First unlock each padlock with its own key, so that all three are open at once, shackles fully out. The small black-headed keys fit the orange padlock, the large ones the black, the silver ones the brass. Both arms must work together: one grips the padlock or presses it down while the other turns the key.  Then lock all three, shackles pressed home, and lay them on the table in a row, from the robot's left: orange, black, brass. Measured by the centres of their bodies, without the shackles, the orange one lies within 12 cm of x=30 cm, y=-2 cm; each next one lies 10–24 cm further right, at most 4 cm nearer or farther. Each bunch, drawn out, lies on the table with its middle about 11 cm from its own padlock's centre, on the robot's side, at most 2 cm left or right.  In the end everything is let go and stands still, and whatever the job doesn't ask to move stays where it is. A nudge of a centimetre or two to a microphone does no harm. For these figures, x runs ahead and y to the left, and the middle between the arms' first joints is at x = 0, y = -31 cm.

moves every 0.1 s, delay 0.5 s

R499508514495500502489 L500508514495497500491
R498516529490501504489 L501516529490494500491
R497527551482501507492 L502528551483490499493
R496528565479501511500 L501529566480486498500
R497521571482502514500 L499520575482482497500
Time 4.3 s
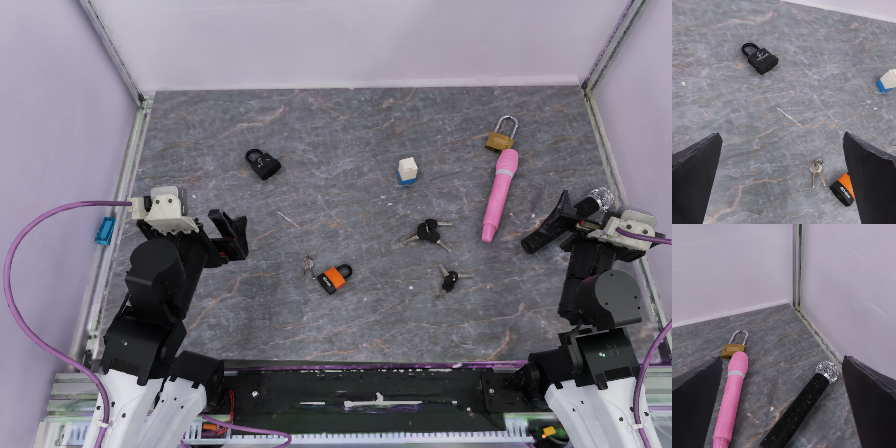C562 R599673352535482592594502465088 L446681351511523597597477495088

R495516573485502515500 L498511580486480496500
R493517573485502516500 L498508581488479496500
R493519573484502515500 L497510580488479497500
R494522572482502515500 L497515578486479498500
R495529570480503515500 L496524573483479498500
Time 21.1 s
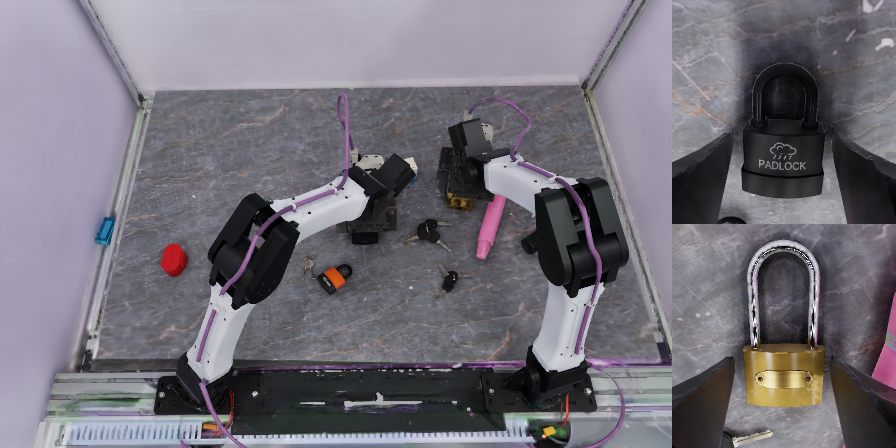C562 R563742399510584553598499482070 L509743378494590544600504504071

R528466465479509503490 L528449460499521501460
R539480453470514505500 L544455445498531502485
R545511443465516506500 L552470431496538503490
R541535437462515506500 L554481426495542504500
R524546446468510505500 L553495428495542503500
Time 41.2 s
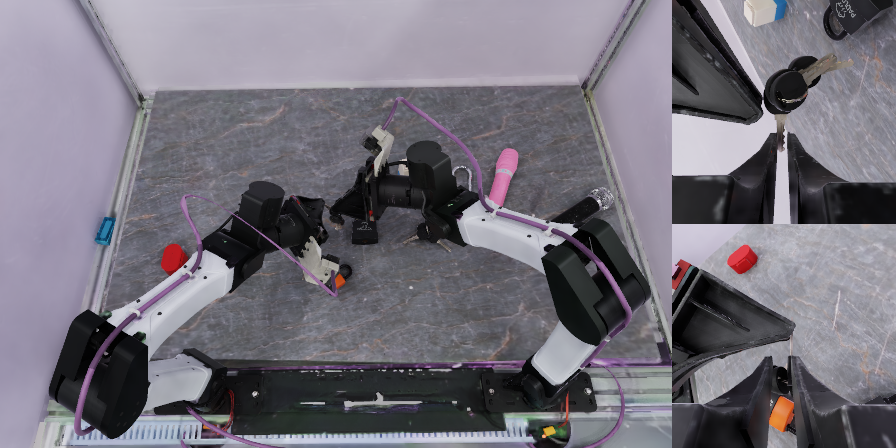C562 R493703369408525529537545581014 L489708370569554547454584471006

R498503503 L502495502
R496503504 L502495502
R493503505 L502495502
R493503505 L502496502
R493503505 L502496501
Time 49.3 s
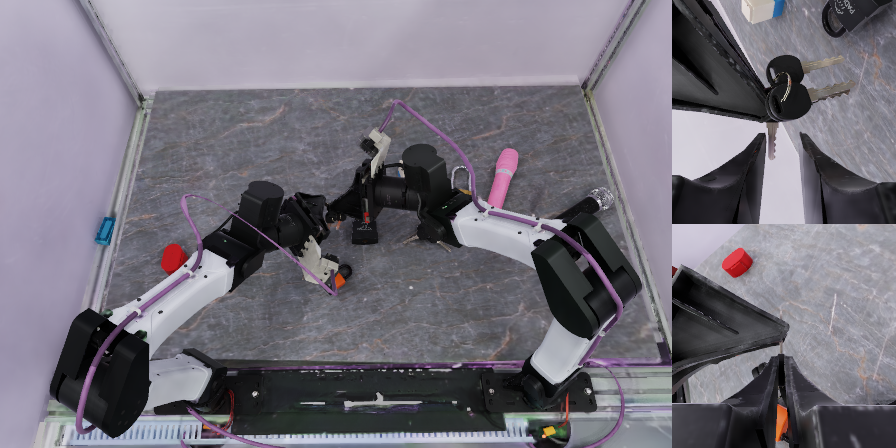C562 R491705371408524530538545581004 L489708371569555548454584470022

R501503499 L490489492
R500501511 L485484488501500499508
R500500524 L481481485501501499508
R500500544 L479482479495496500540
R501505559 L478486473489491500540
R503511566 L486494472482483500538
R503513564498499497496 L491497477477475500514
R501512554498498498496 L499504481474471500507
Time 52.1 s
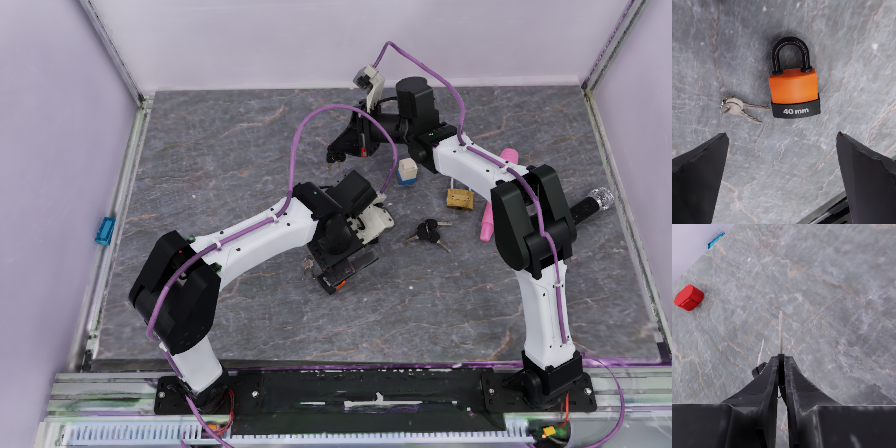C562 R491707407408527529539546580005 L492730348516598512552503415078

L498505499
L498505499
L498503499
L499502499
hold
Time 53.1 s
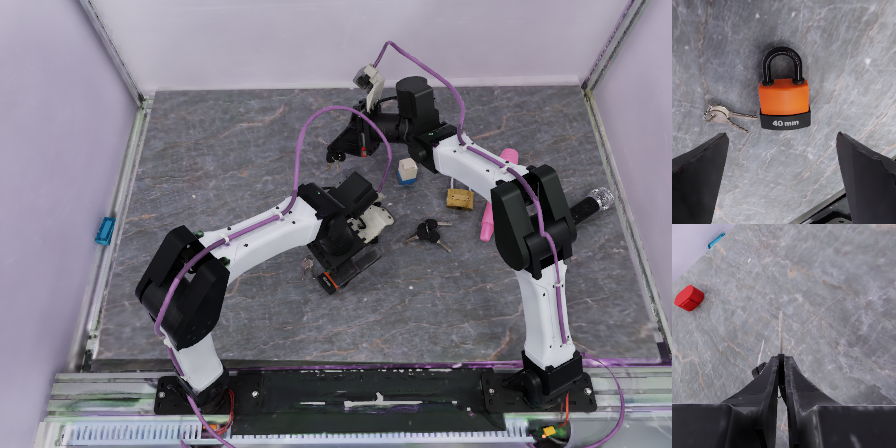C562 R491707407408527529539546580005 L493732348517598511556500417078

L505520503501497500500
L505515504502498499500
L505511504503499499500
L504509504
L503508503
L502508503
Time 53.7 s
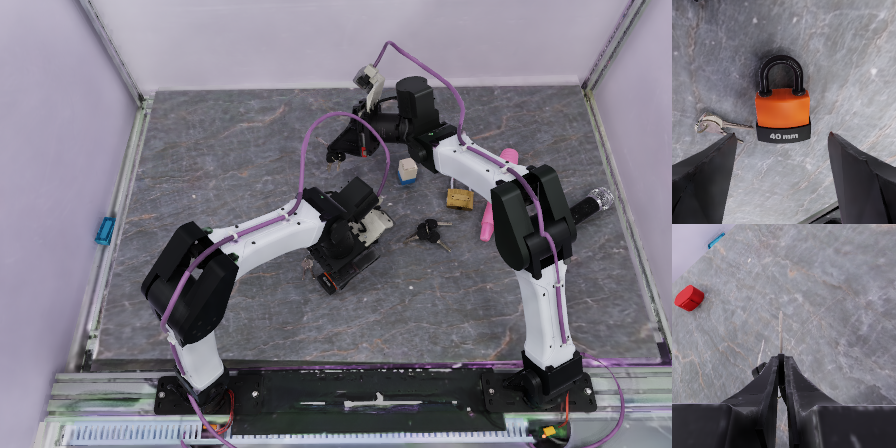C562 R491707407408527529539546580005 L493737348516598510559499419066

L502508503
L502507503
L501507502
L501504502
L501502502
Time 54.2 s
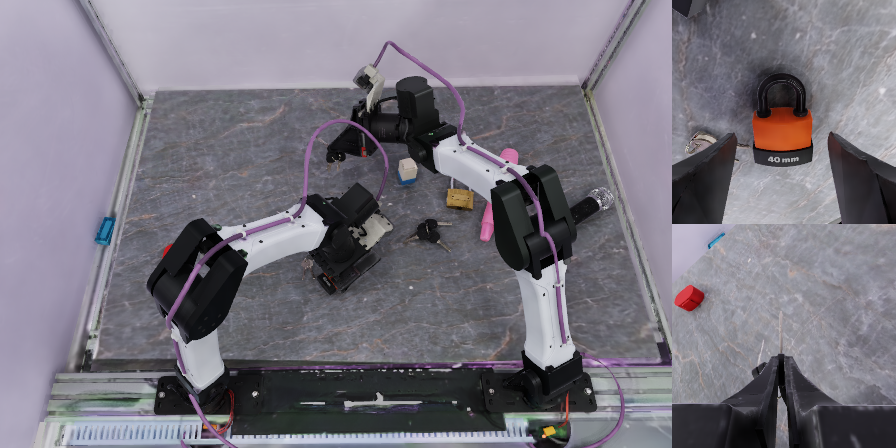C562 R491707407408527529539546580005 L494741348517598511560499420066

L501500502
hold
hold
L500500501501500501464
L500500501501500501464
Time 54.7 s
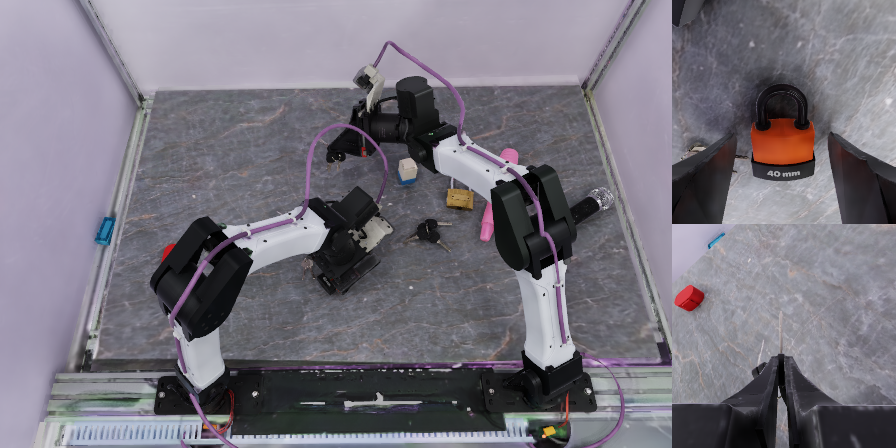C562 R491707407408527529539546580005 L494744348517598511560499420066

L500500502501500501475
L500500502501500501489
L499500502501500501489
L499500502501500501489
hold
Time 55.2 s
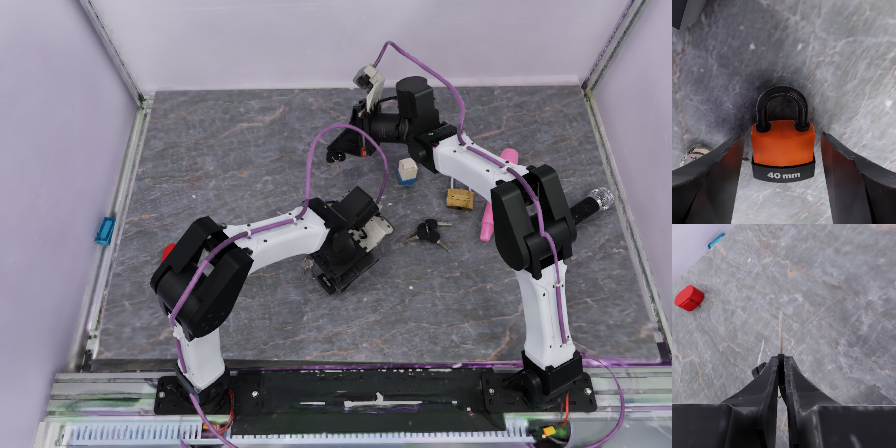C562 R491707407408527529539546580005 L494744349517598511560499420048

hold
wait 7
R515499494 L500496501
R529498487499501500496 L500492501
R549496471496502499496 L500482500
R565490459495503499496 L502472499
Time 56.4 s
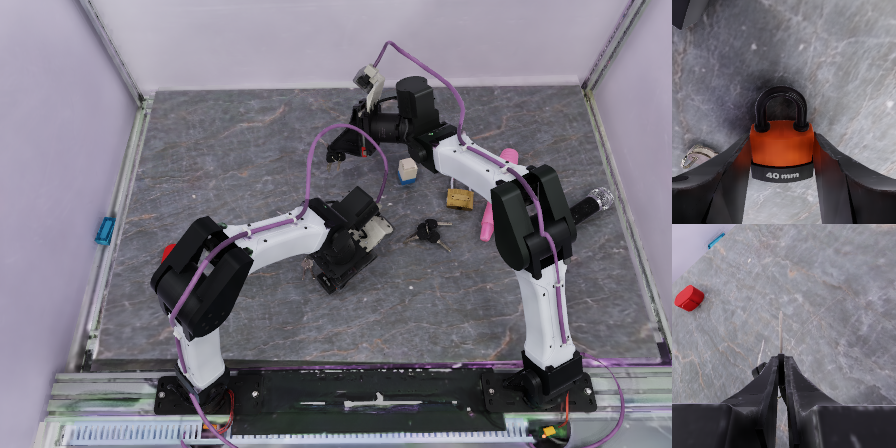C562 R491707408408527529539546580005 L494744349517598512560499420042

R567480448496503499496 L504452499498497495490
R563477440497503499496 L505435500499493491490
R553483430494502498496 L504427503499483484490
R547493423490502497496 L502423504499475479490
R538500417486503496496 L500432505498469475490
R533503414483504496496 L502442504497468473490
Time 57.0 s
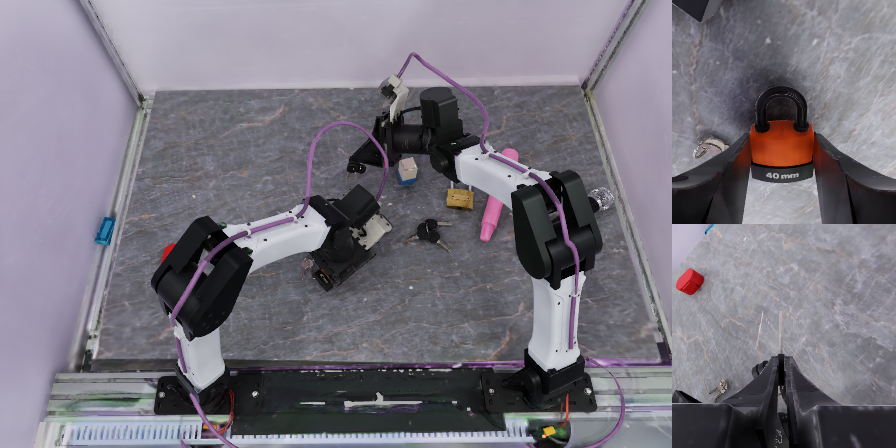C562 R508707399410530533544550575005 L493741350513598513561503421042

R514504412481506496496 L506452503497468472490
R499506413478508495496 L509456503498468471490
R479512432478508495496 L511460505499467470490
R464518449478507494496 L511463507500467469490
R467526478480509493496 L512465508501467469490
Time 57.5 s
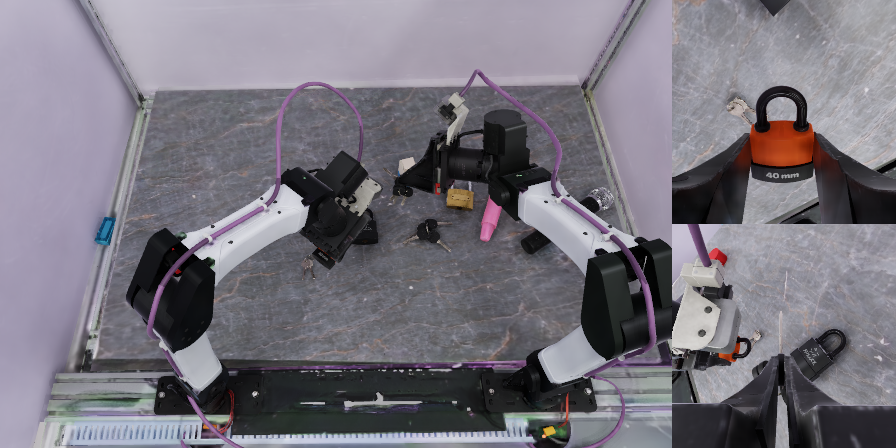C562 R525696376412530537547551572005 L493722356522595522578496438042

R474530497483510493496 L513466511502467468490
R489524508488510494496 L514465512503467468490
R497514509493508496496 L513465515504466468490
R501506506497506498496 L512464517505466468490
R500503503498503498496 L511465518506465468490
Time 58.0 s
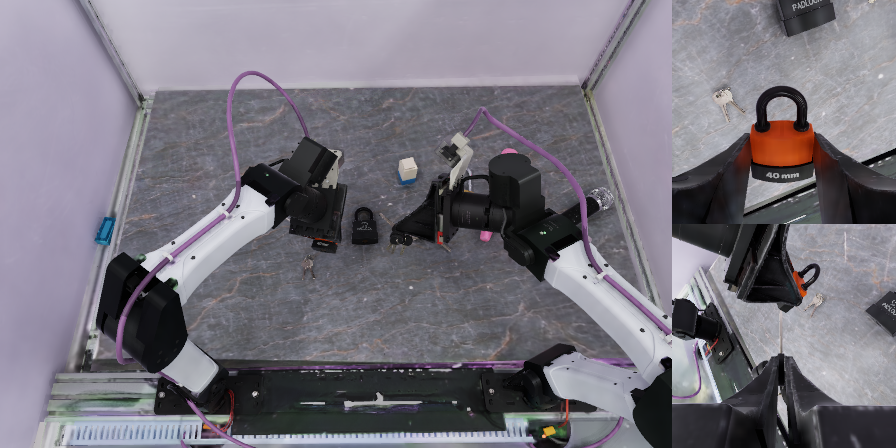C562 R517689347412535533548559565005 L491712359532588535594474479042

R500504501498502498496 L511465518506465468490
R500504501 L511464517507465469490
R500506499 L512465516507468470490
R500507498 L515466512508471472490
R500506498 L517468506508477476490
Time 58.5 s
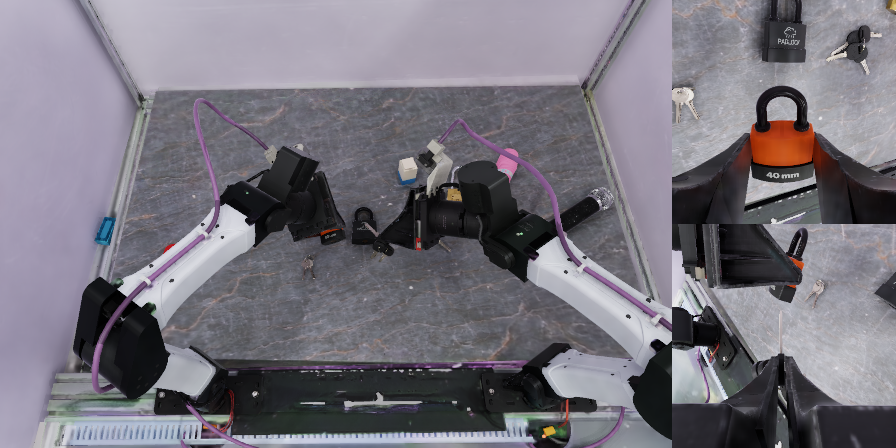C562 R514694349417542536555562556005 L492708362536580548587453513042

R501504498 L516470503507482479490
R501503499 L513471502507488483490
L509473502507493486490
L506476502506496489490
L506477501506499490490
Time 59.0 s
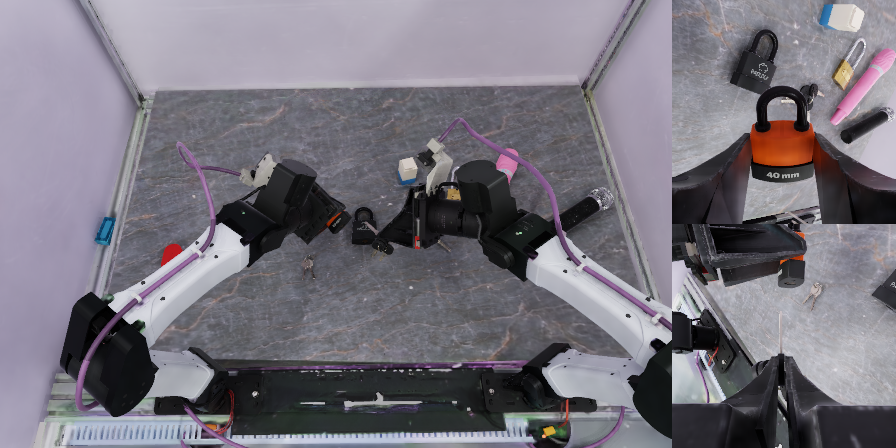C562 R514694350418542537557562555005 L493705366529571564563435543042

L507478499506501491490
L507478499506502491490
L507480499506502492490
L507486499504502494490
L506495499501502497490
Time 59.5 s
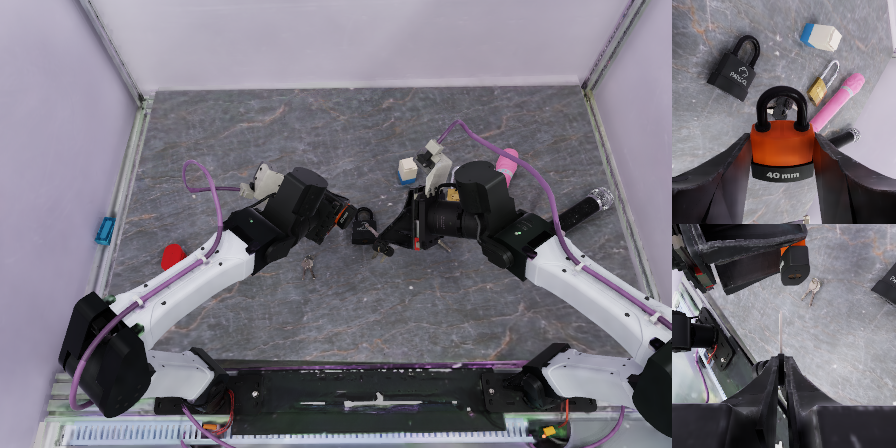C562 R514695349418544537557562554005 L495703367524567570551430550042

L504502498
L502504498
L501504499
L500504499
L500504500
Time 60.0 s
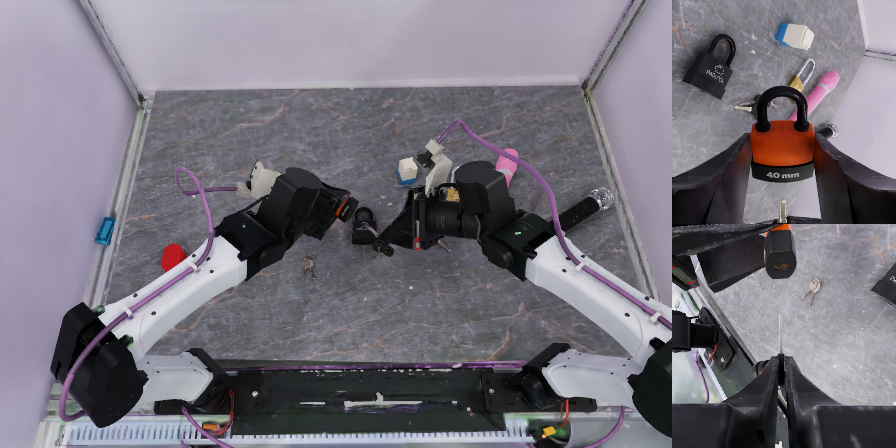C562 R514695349418544537557562554005 L496697367529561574545423545042

L500504500
L500504500
L499503500
L499502500
hold
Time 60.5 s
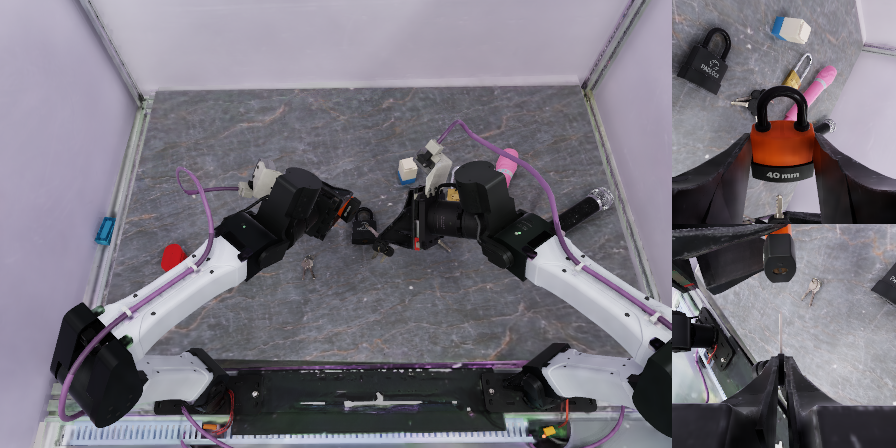C562 R514695349418544537557562554005 L497697367531560574545423545042

hold
R500500500 L502501497500501500490
R501500501499501500496 L505501495500502500490
R501500501 L507501493500503500490
L508501492500504500490
L506501494
L506501494
L506501493500503500490
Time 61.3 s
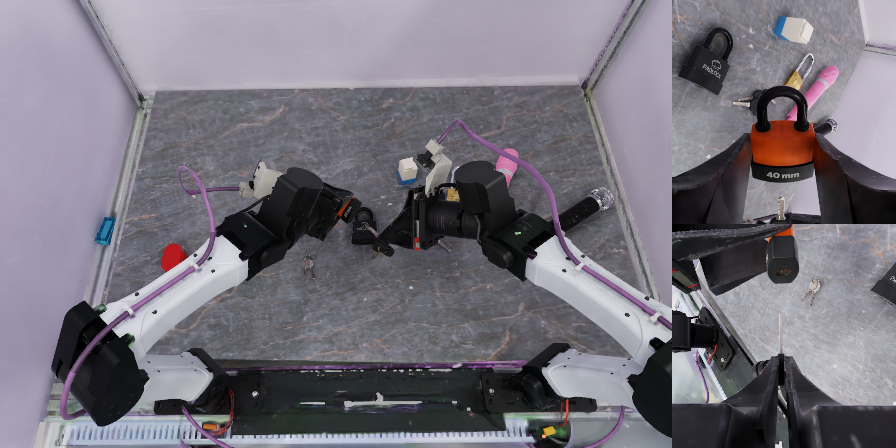C562 R514695349418544537557562554005 L497698367531561573545423545042

L505501495
L503501496
L502501497
L502501497
L501501498
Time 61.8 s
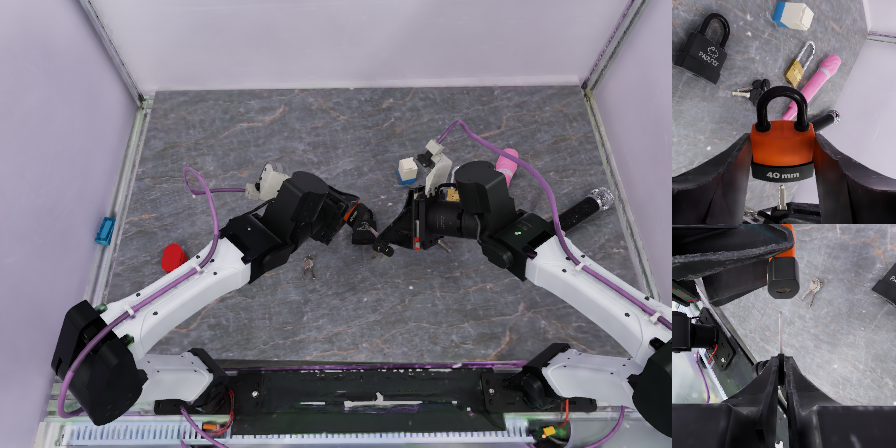C562 R514695349418544537557562554005 L500698364534561572547423543042

hold
hold
hold
hold
hold
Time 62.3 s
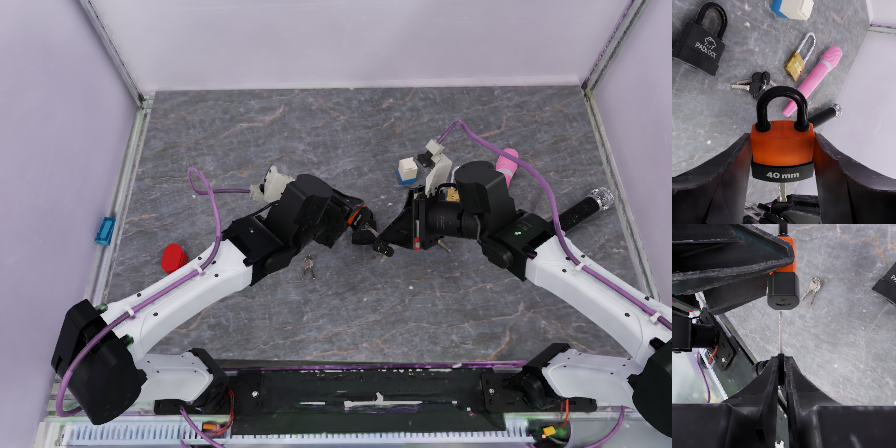C562 R514695349418544537557562553005 L502698363535561571548423542042

hold
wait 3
R500499501503499499496
R500500501505498498496
R501500501506497498496
R501500502507497497496
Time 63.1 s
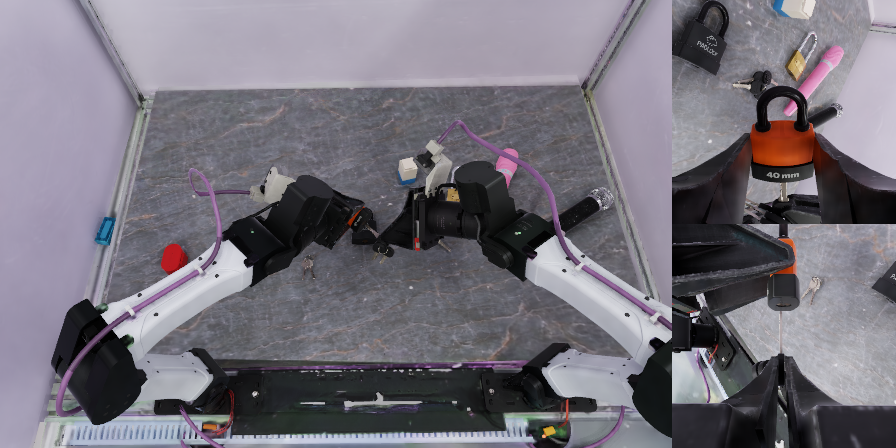C562 R514696349418544537557562553005 L502698363535561571548423543042

R501500502506498498496
R501500502505498498496
R501500502504499499496
R501500502504499499496
R500499501503499499496
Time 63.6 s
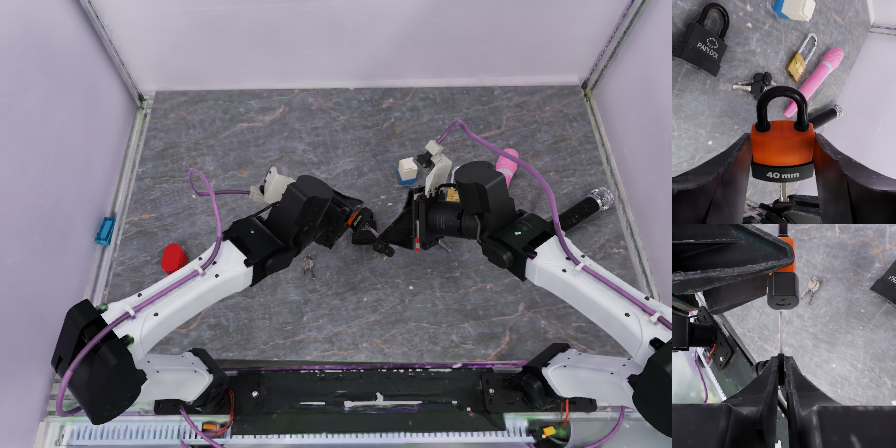C562 R514696349418544537558561555005 L502698363535561571548423543042

L501499498500501500490
L503499497
L504499496500502500490
L505499495500503500490
L505499495
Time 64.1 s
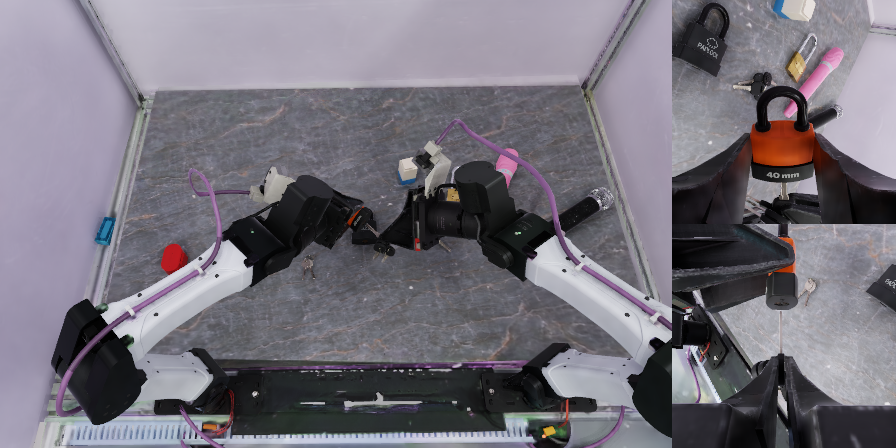C562 R515696349418544537558559557005 L502698363535561571548423543042

L505499494500503500490
L505499495
L504499496
L503499497
L503499497
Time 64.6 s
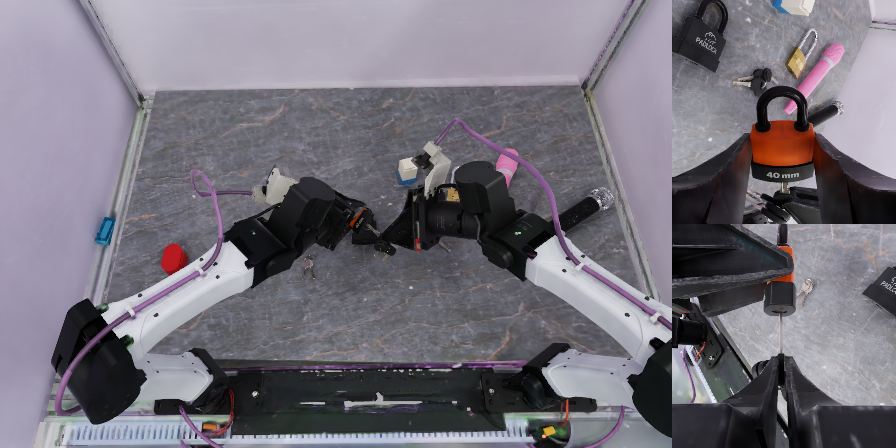C562 R515696350418544537558557558005 L503698362536561571549423542042

L503499497
L503499497
L502499497
L502499498
L502499498
L501499499
hold
R498499502499501502496
R496499505498502503496
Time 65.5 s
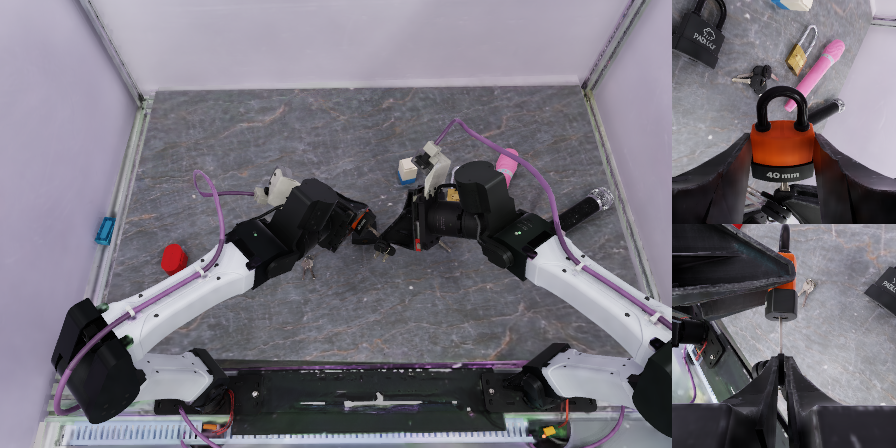C562 R515696349418544537557557559005 L504698361536561570549423541042

R495499507496503504496
R493499509496503505496
R492498510497503505496
R492498510500502505496
R492497511501501504496 L500498501
R492496511502500503496
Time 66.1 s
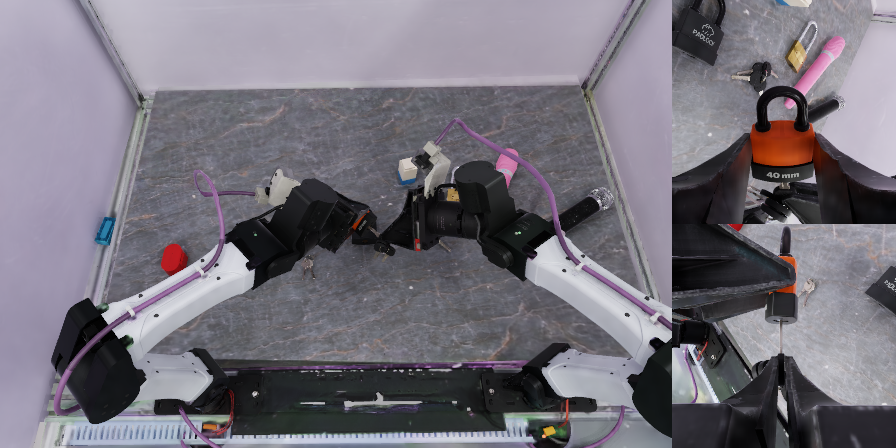C562 R514696350418544537557558558005 L504698360537561570549423541042

R492496511502500503496 L501498500
R493496511502500503496 L502498500
R494496509502501503496 L503498498
R495495508502501503496 L504497498
R496495508503501502496 L505497497
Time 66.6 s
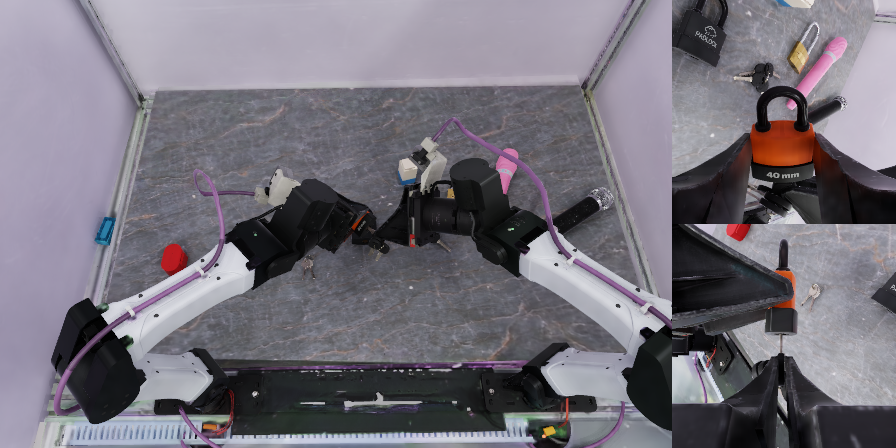C562 R512696351417543536556562555005 L504698361536562570550424541042

R496495508503501502496 L505497497
R496495508503501502496 L505497497
R496495508503501502496 L505497497
R497495507503501502496 L505497497
R497495507503501502496 L505497497
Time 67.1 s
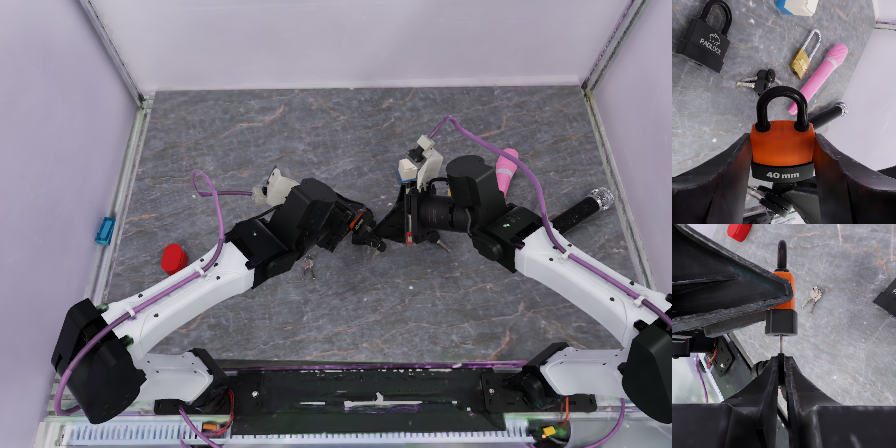C562 R511697352417543535556563554005 L502699361534562571550424542042

R497495506503501502496 L506498497499502498490
R498495506503501502496 L506497497499502498490
R498495505503501502496 L506497496500503498490
R499495504502501502496 L505498497
R500496502 L502499499
R500497502 L502499499
R500497502 L502498499
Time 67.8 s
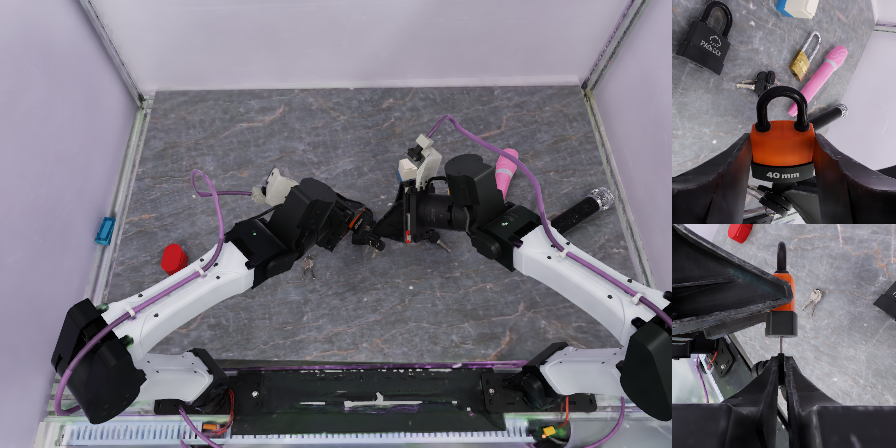C562 R511696353417543536556563555005 L502699362534562571550424542042

R500497502 L502499499
R500497502 L502499499
R500497502 L502499499
R500497501 L502499499
R500497501 L502499499
R500497501 L502499499
R500497501 L502499499
R500497502496500506496 L502499499
R500498502491500512496 L502499499
R500498501485499518496 L502499499
R499500500482499521496 L502501498
R499501499481498522496 L502502498
R499501499480499522496 L502502498
R499501498480498522496 L503502497
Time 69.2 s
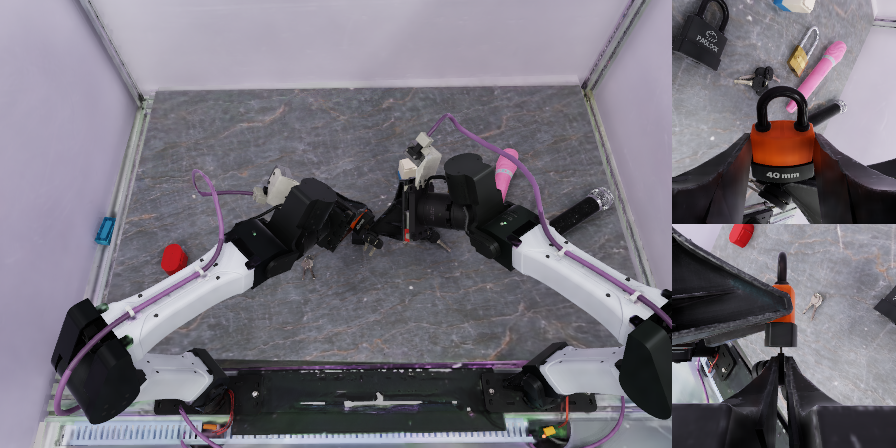C562 R510696354416541536555564554005 L503698361536561571549423541042

R499501498479499521496 L503502497
R500501497479498521496 L503502497
R500501497478499521496 L504502496
R500500497478499521496 L504502496498502499490
R500500496478499521496 L504502496498502499490
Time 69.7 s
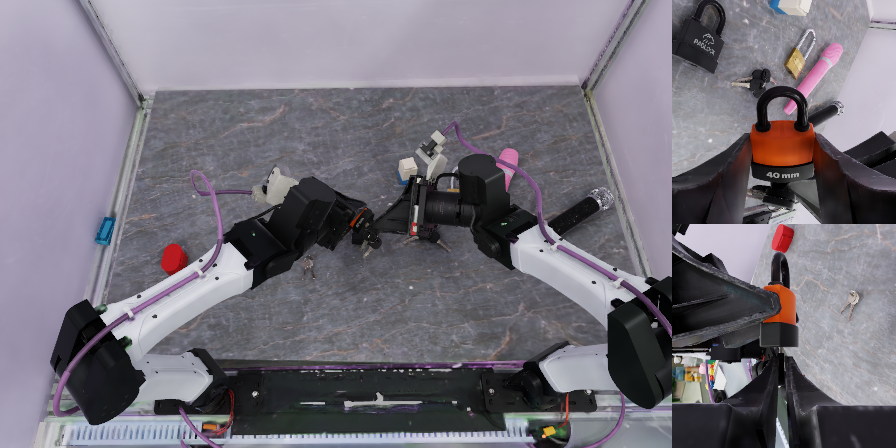C562 R510696355408527528537585538005 L503697362535560572549423540042

R501500497477499520496 L504502496498502499490
R501500497477499520496 L505503495498502499490
R501499497481499514496 L505503495497502499490
R501499497486500509496 L505503495497502499490
R502499497490501504496 L505503495497502499490
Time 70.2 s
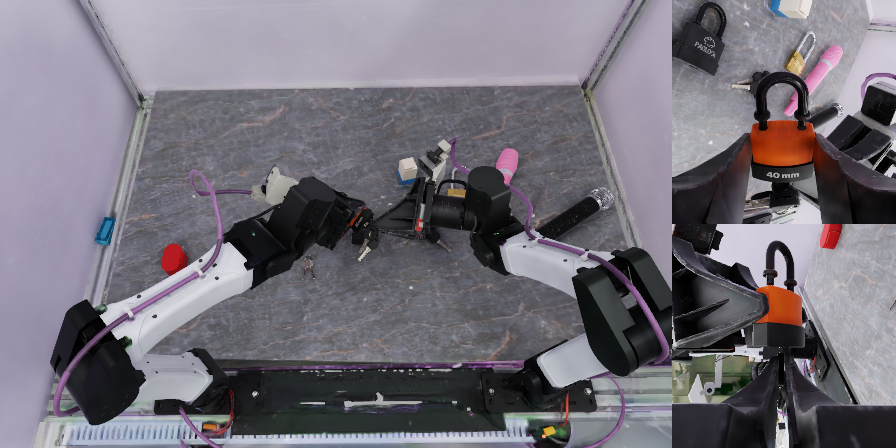C562 R510697355403509522513598517004 L502697362535560572549423540042

R501501497493501501496 L505505495497502500490
R501505497493501499496 L505510495496502501490
R500507498493501499496 L504512495496502501490
R500507498494501498496 L504512495496502501490
R500507498494501498496 L503512496496502501490
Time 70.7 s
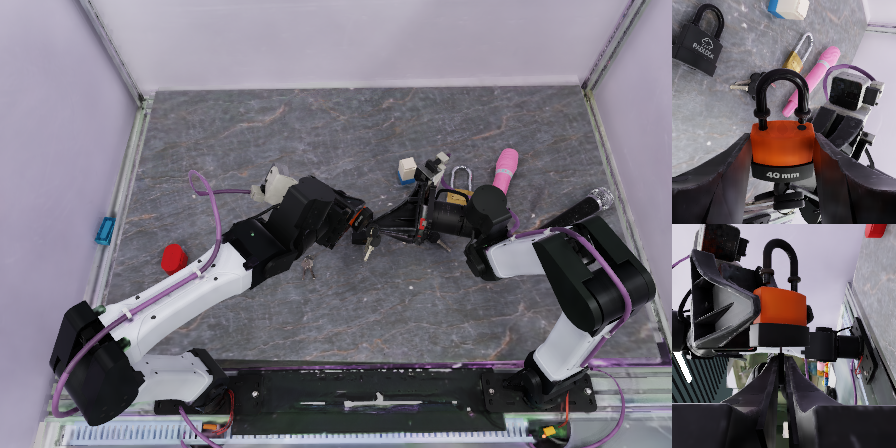C562 R510696355402493520493600500004 L502696362535559573548422539042

R500507498494501498496 L503512496496502502490
R499507498494501498496 L503512496496502502490
R500507499494501498496 L503512496496502502490
R499507499494501498496 L503512496496502501490
R499507499494501498496 L503512496496502501490
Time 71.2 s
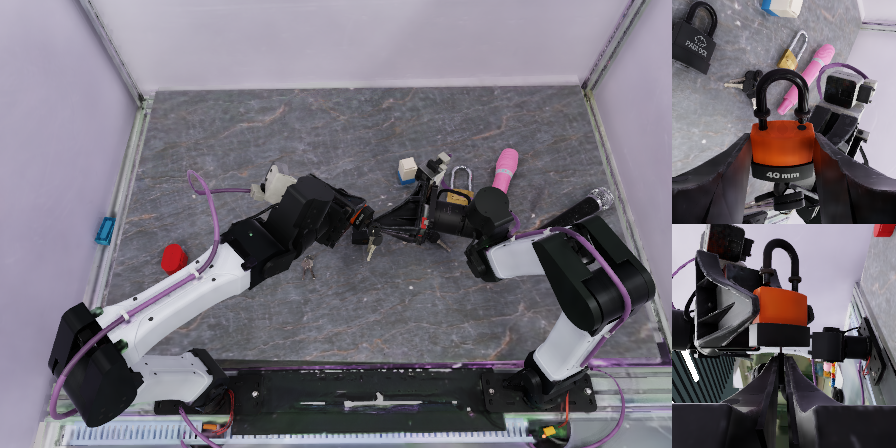C562 R511695355403492521491600500004 L503695362536558573548421539042

R499507499494501498496 L503512496496502501490
R499507499494501498496 L503512496496502502490
R499507499494501498496 L503512496496502502490
R499507499494501498496 L503512496496502502490
R500506499500501492496 L503512496496502501490
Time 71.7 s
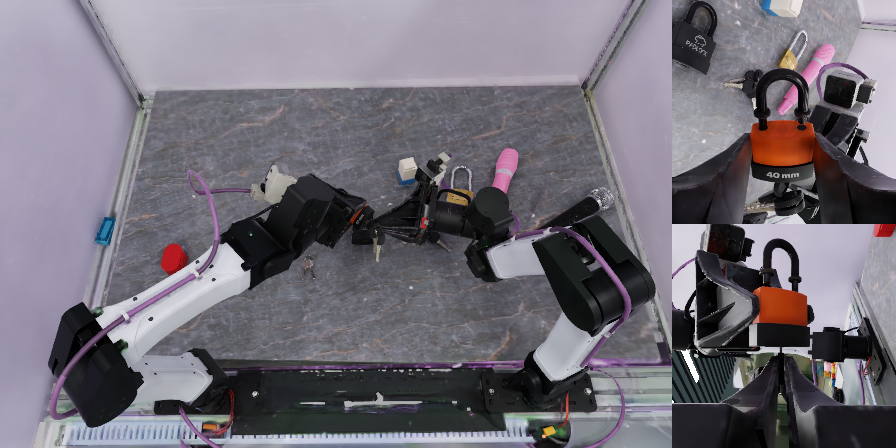C562 R511695355403492521491600500004 L503695362536558573548421539042

R500506499505502487496 L503512496496502501490
R499505499509502482496 L503512496496502501490
R499505500512502478496 L502511497496501502490
R498505501514501477496 L501511498497501502490
R498505501515502476496 L501510498497500502490
R498505500516502477496 L501509498497501502490
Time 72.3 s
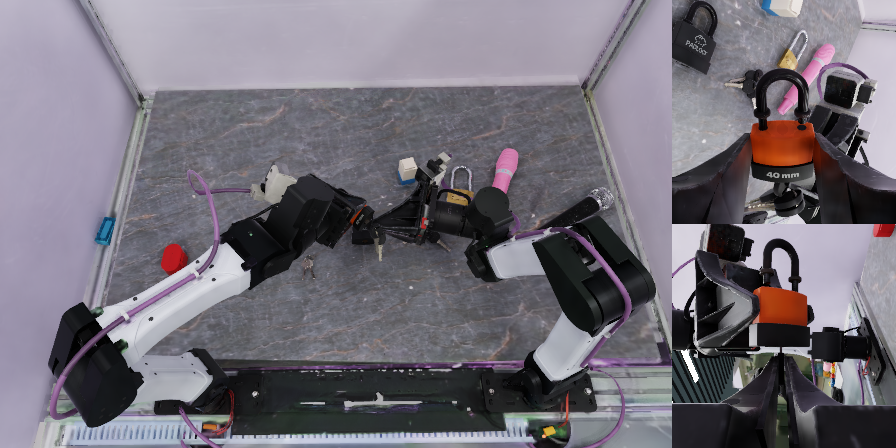C562 R511695355402493521493600501005 L503695362536558573548422539042

R498504500516502476496 L500509497498501502490
R498504499517502476496 L500508497498501502490
R498503499517502476496 L500507497
R498503498518503476496 L501507497
R499503499519502476496 L501507497
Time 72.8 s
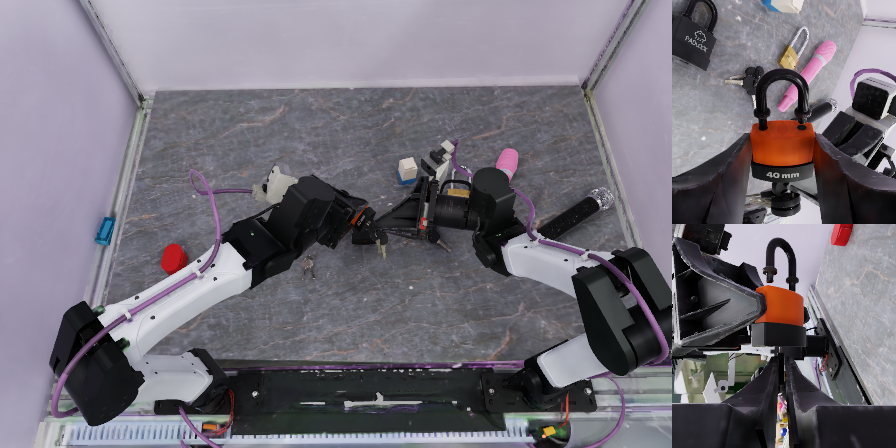C562 R511695355403509522514598517005 L503696362537559572548422540042

R500502499519502476496 L502505497
R500500499519502477496 L502503498
R502500498514501483496 L501502498500500500490
R504500498509500488496 L500501499501499501490
R505500497504499493496 L499500501502498501490
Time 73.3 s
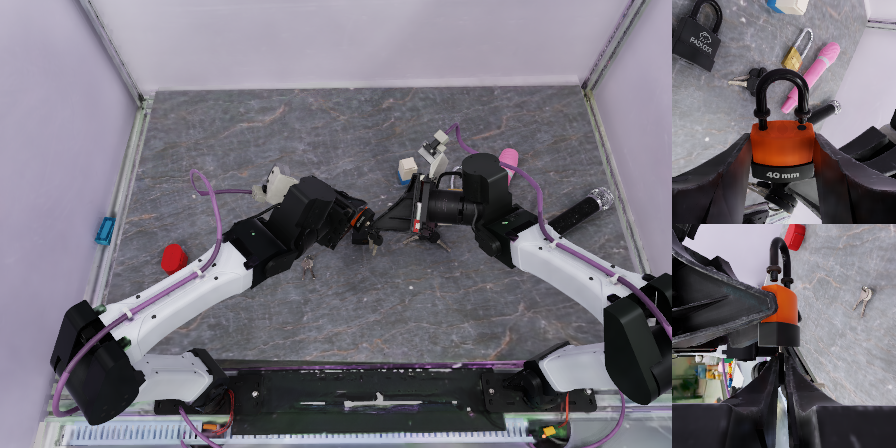C562 R510696354409530528539584538004 L503697361535561571549423541042

R506500495502498495496 L497499502503497502490
R506500494501499496496 L495499504503497502490
R507499494501499497496 L493498505503497502490
R507500493501499497496 L491498507503497502490
R508500492501499497496 L490498508504496503490
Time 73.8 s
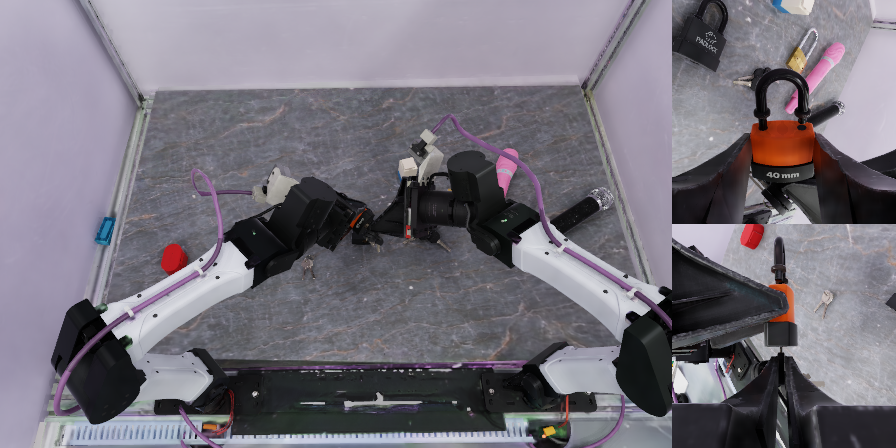C562 R510696354415541534553570548004 L503698361535561571549424542042

R508501491501499497496 L488499509504495503490
R507502491 L487499510504495504490
R507503490499498498496 L485500510504494505490
R507504489499497498496 L483501510504493505490
R506505489499497498496 L483502510504493506490
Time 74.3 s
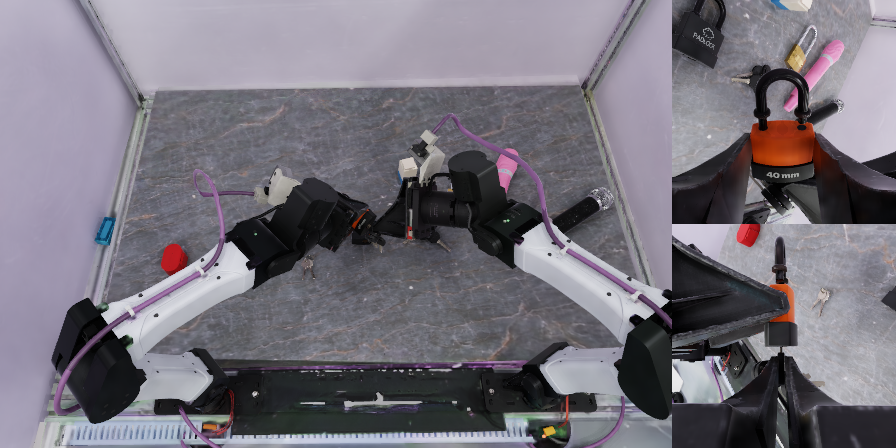C562 R511695353416542534554568549004 L504698361536561570549423542042

R506505489498497498496 L483502510503493506490
R505505489498497498496 L483502510503493506490
R505505489498497498496 L483502510503493506490
R505505488498497498496 L483502510503493506490
R505506489498497498496 L482502510503493506490
R504506491498498498496 L482503510503493506490
R503505492497498499496 L482502511503492506490
R501505493497498499496 L482502511503492506490
R501505494497498499496 L483503510503492505490
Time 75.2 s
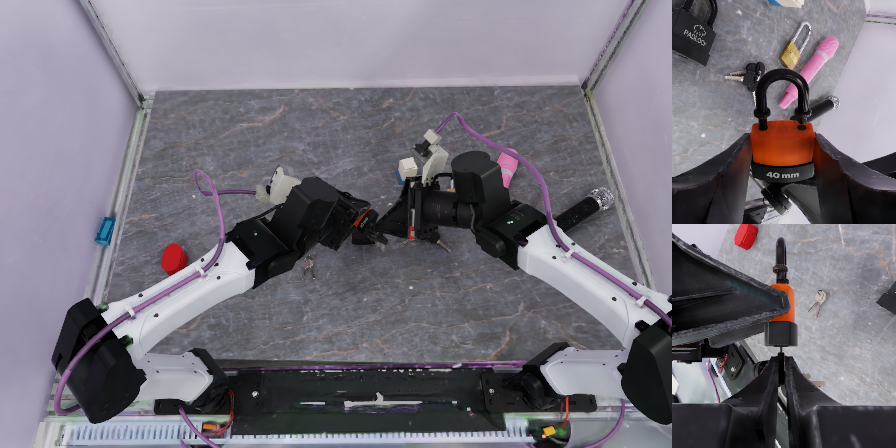C562 R512694353417542536555566551005 L505697361538560570548422540042

R501505494497498499496 L484503509503492505490
R501505494497498499496 L484503509503493505490
R501505495497498499496 L484503509503493505490
R501505495497499499496 L485503509503493505490
R501506495497499499496 L485503510503493505490
